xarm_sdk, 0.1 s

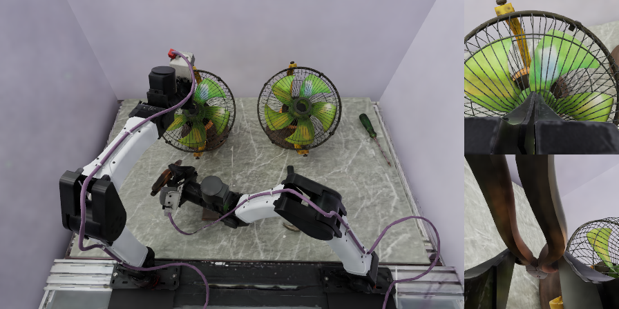R 264 246 150, 40 91 2, 54 -26 80, 45. L 482 181 282, 91 -23 -34, -24 -97 1, 0. Camera -162 24 872, 57 4 -82, 2 -100 -3
right.set_servo_cartesian([264.1, 246.1, 150.5, 88.6, -36.7, 157.0])
right.set_gripper_position(435)
left.set_servo_cartesian([482.3, 181.4, 282.0, 178.8, -70.4, -13.0])
left.set_gripper_position(0)

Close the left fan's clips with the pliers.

right.set_servo_cartesian([224.6, 222.9, 144.6, 94.7, -35.3, 159.0])
right.set_gripper_position(0)
left.set_servo_cartesian([484.7, 186.3, 262.0, 179.2, -66.4, -13.4])
